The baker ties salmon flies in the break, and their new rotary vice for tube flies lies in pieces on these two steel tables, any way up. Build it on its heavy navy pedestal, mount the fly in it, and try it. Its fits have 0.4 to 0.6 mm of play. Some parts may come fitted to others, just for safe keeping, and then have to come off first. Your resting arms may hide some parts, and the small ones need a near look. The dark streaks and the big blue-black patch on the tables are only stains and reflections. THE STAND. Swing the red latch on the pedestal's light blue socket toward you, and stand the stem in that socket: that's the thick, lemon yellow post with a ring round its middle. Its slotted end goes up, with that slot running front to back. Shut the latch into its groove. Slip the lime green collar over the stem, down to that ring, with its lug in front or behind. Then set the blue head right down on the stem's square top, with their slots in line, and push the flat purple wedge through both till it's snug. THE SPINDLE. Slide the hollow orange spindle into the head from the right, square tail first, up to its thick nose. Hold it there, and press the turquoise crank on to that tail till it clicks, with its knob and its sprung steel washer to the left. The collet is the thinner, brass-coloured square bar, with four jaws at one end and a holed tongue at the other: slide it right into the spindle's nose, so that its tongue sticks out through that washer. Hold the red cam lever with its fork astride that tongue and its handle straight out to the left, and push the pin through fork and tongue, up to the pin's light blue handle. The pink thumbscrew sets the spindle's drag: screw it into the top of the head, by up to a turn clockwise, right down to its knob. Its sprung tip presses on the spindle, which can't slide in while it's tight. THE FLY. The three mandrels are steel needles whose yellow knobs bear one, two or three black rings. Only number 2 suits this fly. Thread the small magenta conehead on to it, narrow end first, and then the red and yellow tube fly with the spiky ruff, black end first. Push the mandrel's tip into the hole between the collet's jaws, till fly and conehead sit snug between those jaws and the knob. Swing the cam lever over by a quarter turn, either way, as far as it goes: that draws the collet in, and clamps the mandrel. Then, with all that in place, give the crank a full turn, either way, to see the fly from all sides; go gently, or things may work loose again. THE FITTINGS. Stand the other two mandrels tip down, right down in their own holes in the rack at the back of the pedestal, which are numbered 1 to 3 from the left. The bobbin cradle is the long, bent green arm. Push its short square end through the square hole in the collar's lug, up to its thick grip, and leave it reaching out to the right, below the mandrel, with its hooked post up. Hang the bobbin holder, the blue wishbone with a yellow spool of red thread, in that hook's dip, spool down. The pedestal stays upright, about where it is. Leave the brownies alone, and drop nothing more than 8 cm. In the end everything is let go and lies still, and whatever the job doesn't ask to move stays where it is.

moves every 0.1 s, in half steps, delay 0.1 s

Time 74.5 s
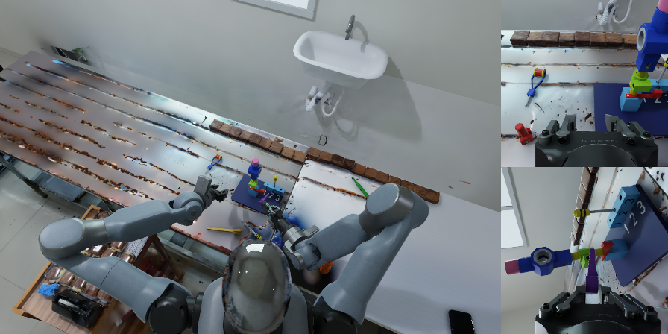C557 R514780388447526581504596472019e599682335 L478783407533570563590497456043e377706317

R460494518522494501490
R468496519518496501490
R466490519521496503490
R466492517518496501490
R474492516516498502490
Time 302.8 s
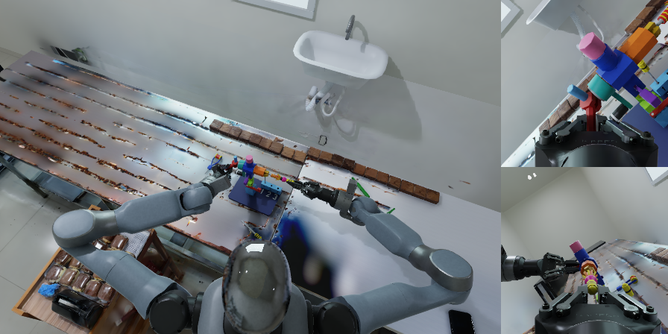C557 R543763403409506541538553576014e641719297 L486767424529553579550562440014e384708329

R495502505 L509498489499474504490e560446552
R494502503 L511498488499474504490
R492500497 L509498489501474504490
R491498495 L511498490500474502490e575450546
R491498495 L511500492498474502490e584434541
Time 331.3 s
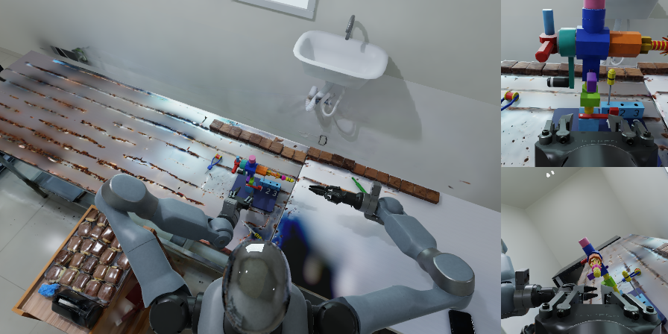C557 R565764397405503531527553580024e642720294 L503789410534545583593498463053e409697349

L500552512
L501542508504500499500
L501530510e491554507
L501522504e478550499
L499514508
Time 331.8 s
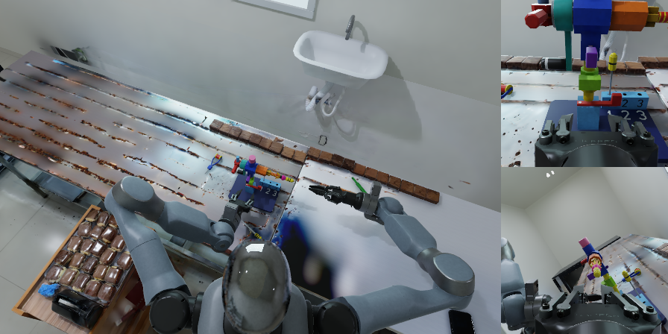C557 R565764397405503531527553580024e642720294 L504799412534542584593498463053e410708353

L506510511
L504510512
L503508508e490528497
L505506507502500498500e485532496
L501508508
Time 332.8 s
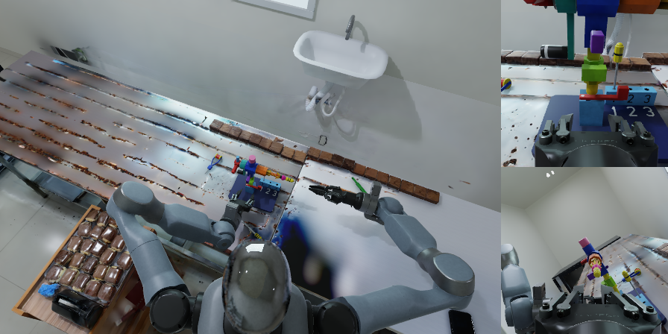C557 R565764397405503531527553580024e642720294 L504804416534542584593498463053e408717353

hold
hold
hold
L507508519
L511514535
L511518537
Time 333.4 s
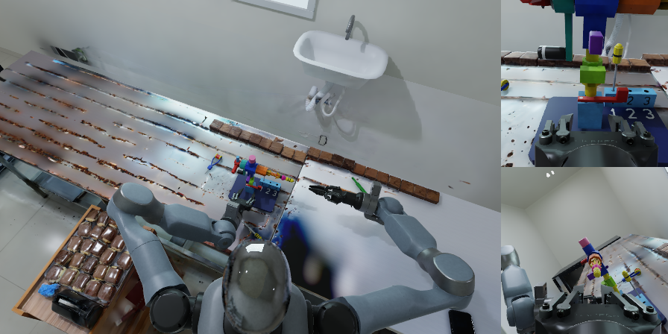C557 R565764397405503531527553580024e642720294 L506805419534541584593498463053e408719354

L508512525
L509512519e503520504
L509510519e502522502
L506510517
L504506514
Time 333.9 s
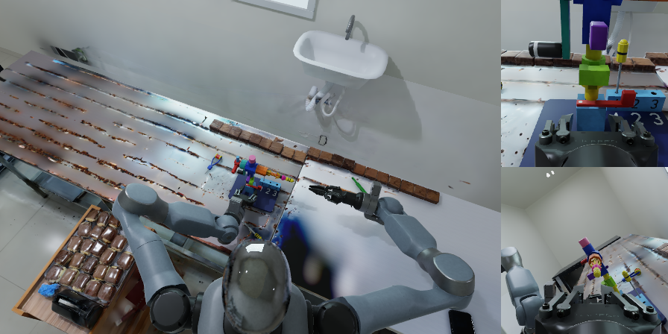C557 R565764397405503531527553580024e642720294 L507808425534541585593498464053e410722355

L505506505502500500469
L502502502502500500469
L502502498500500500477
L500502498498500500484
L500502498498500500484
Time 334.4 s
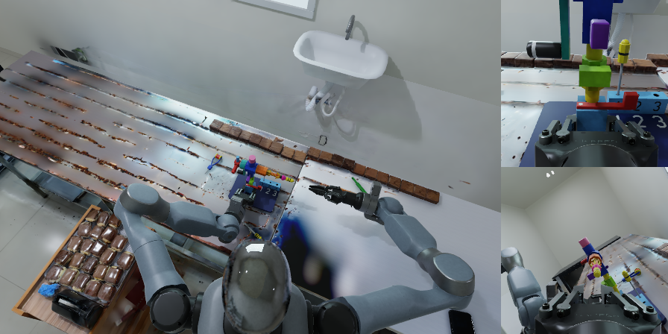C557 R565764397405503531527553580024e642720294 L508808425534540585593498463038e410723355

L500502498500500500484
L501502496500502500490
L505502493500504500490
L507502491
L511502488500506500490
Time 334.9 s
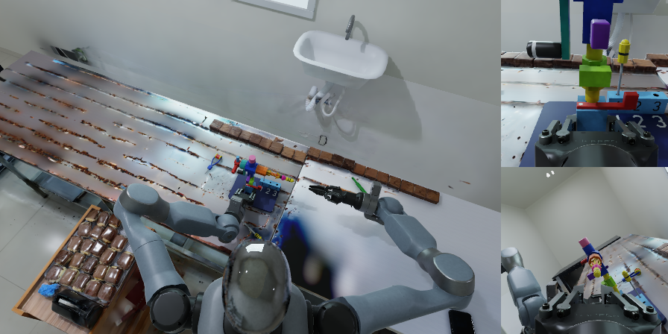C557 R565764397405503531527553580024e642720294 L508808425535540585593498463038e410723355

L512502488500508500490
L514502486498508500490
L514502486498506500490
L514502486
L514502486
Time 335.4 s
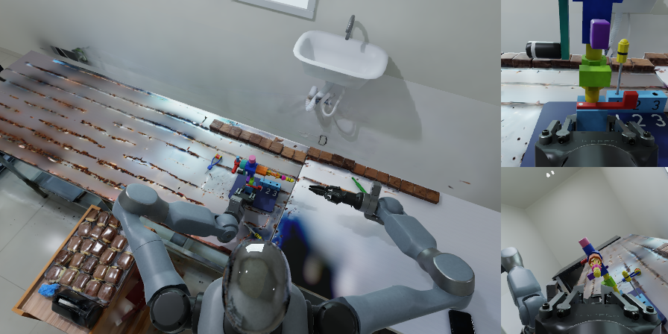C557 R565764397405503531527553580024e642720294 L508808425536540584592498462039e410723355

L514502486
L514502486
L514502486
L514502486
L514502486
L514502486
L514502486
L514502486
L514502486
L514502486
L514498486
L514496486
L514494484
L516490484
L516490486
L516492488
L516492488
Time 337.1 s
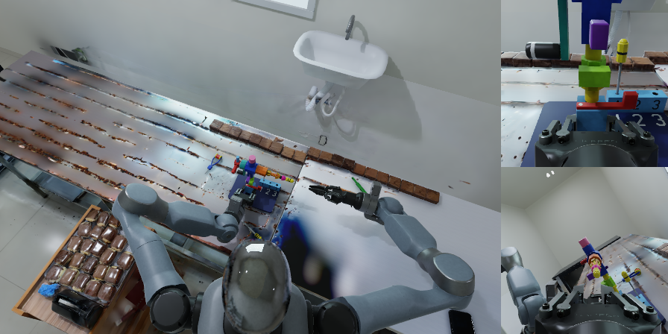C557 R565764397405503531527553580024e642720294 L508808425535541584592499462038e410722355

L516492488
L517492490
L517492490
L516492488
L516492488
L517492490
L517492490
L516492488
L516492488
L517492490
L520492487
L524490483
L530490480
L533490479501506496490
L535490479501508496490
L539490476499508496490
L541488476499508496490
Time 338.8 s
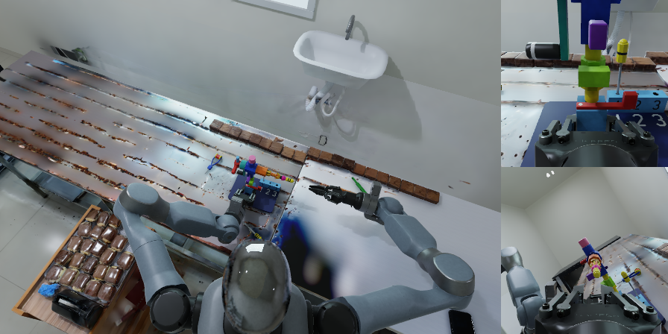C557 R565764397405503531527553580024e642720294 L508808424534541585593499463038e410722355

L543488476499508496490
L547488475501510496490
L547488475501510496490
L547488475501512496490
L547488475499512496490
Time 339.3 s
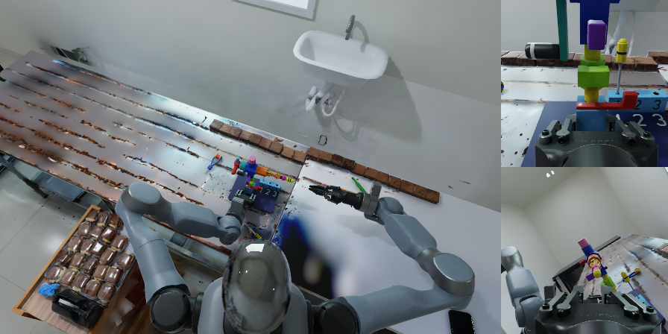C557 R565764397405503531527553580024e642720294 L508808424532542585594500465039e412722356

L547488477499512496490
L547488477499512496490
L547488477501512496490
L547488477501512494490
L547488477501514494490
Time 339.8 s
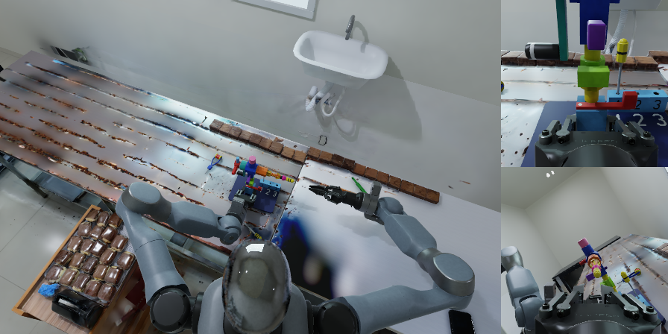C557 R565764397405503531527553580024e642720294 L508808424531542585594500465039e412722356

L547488477501514494490
L547488477501512496490
L547488477499512496490
L547488477499512496490
L547488477501514494490
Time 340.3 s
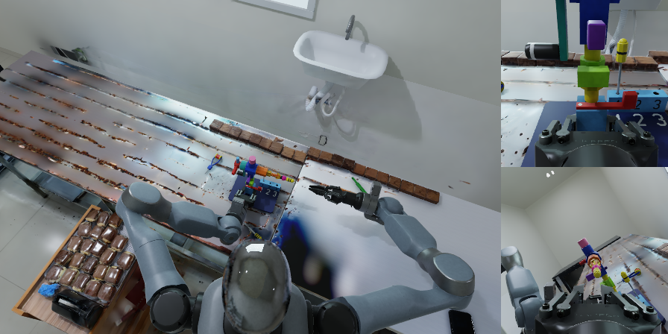C557 R565764397405503531527553580024e642720294 L508808424531542585594500465039e412723356

L547488477501514494490
L500500500500500500490
hold
L506498497
L506498497
L506498497
L506498497
L506498497
L506498497
L506498497
L504500497
L504498497
L506498497500502500516
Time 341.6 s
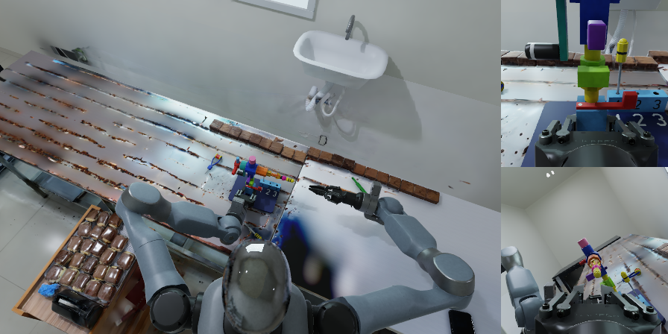C557 R565764397405503531527553580024e642720294 L508808424532542585594500465039e411722356

L506498497500502500516
L494486473500502498513
L480472454502500500504
L473468439
L488482459
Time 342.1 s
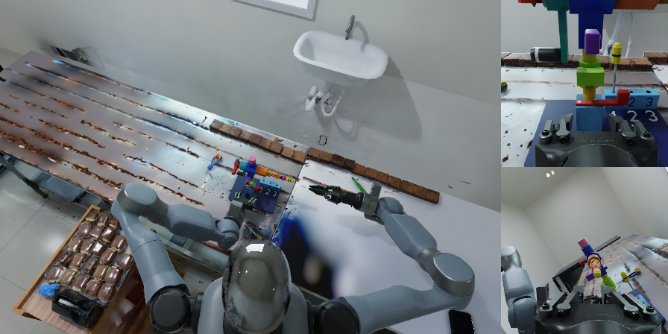C557 R565764397405503531527553580024e642720294 L506804415533541585593500464053e407720353

L483484480501508504479
L474476489505518507479
L465472497508526511485e430466443
L466476505508530513500
L463476513510532515500
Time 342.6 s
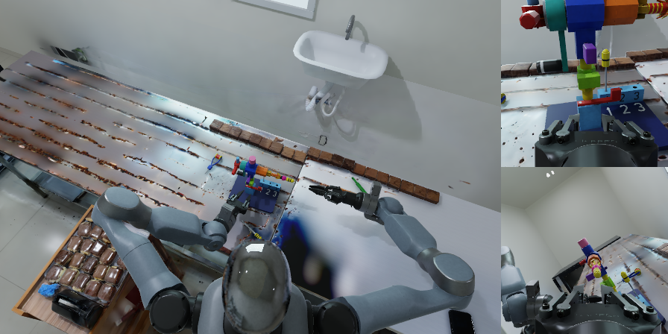C557 R565764397405503531527553580024e642720294 L502799411546541579584508447033e396713344

L462474517510532515500
L458476520510530515500
L459474522510530515500
L460476520510532517500
L459472524512530516500
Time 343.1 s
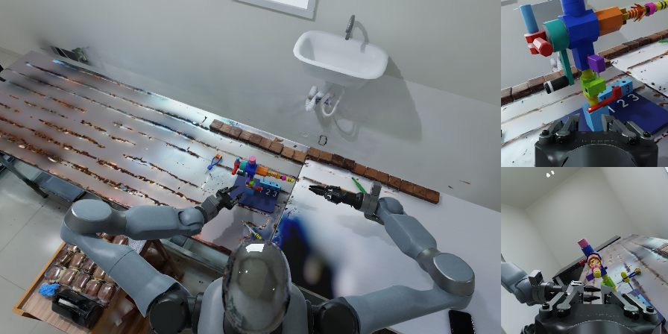C557 R565764397405503531527553580024e642720294 L496793412564542564561523424033e384706329

L459474524510530515500e474490455
L459474524510530515500e479494465
L459474526510530515500
L463472525512532514500
L463472527512530514500
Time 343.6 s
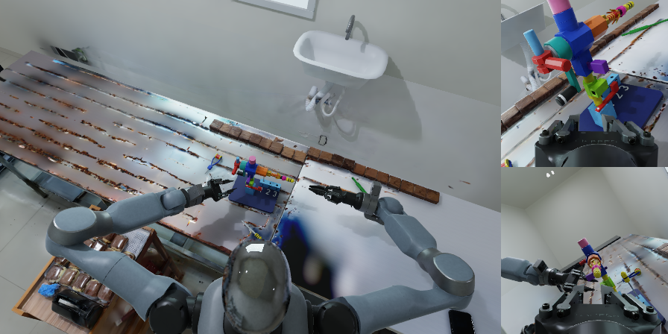C557 R565764397405503531527553580024e642720294 L490788414575546547533535413033e381702322

L465474525510530515500
L471474524510532515500
L474474528512532514500
L480472531512532514500
L484474530510532515500
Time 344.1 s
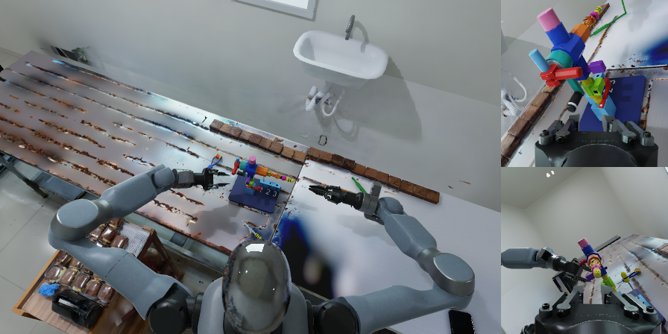C557 R565764397405503531527553580024e642720294 L485782416580553527500545411033e384698325

L494476533510530515500
L505478536510530515500e537502545
L508488527507520509500e523512533
L505496522505508503500
L501506510
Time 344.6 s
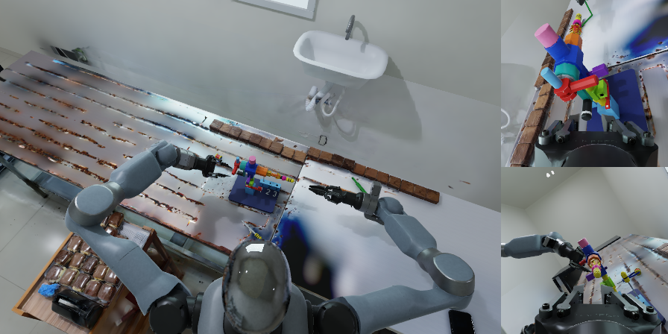C557 R565764397405503531527553580024e642720294 L486778421579560511474550417033e392696335

L507502507502504502500
L505502507
L505502507502504502500e499516508
L505502507503504504500e497520508
L499502508
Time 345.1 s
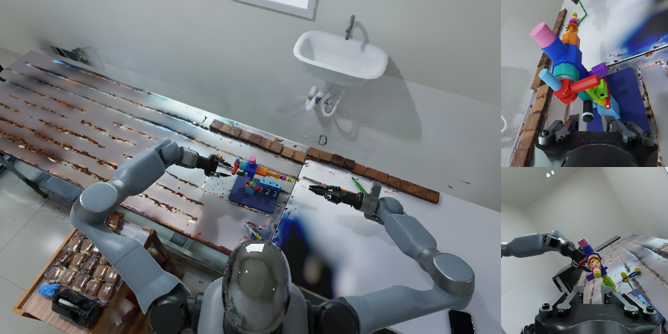C557 R565764397405503531527553580024e642720294 L489779422578562509469550419033e394697337

L495500507
L495502505
L495500505
L494500503
L496500503
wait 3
L507508505
L515516508500498498500
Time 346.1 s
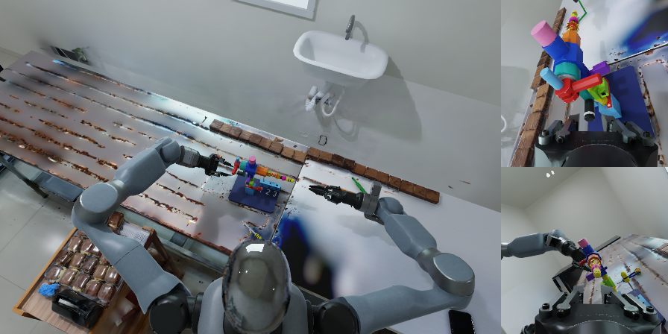C557 R565764397405503531527553580024e642720294 L489779423578562509469550419033e394699338

L515516504
L512512502
L515508504
L514510502e499518506
L510508501e497520505
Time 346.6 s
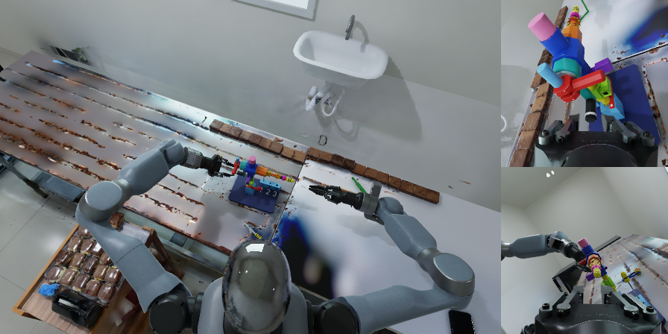C557 R565764397405503531527553580024e642720294 L492782424578562509470550419033e396700340

L508506501
L510506501
L510506501
L510506501
L508504499498500500475
